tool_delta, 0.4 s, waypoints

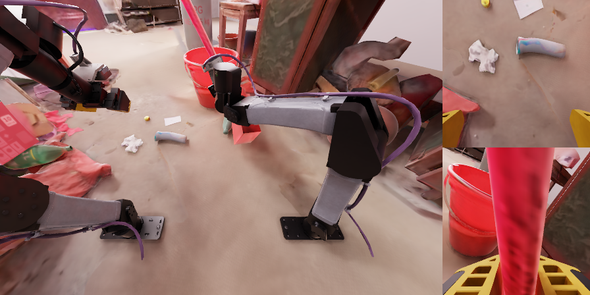R 17 238 537, 3 3 100, 88 -48 -1, 22. L -345 249 355, 0 89 46, 100 0 0, 93. Camera 549, 1 78 63, 100 -1 0

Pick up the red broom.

R511505491504503500478 L500500500
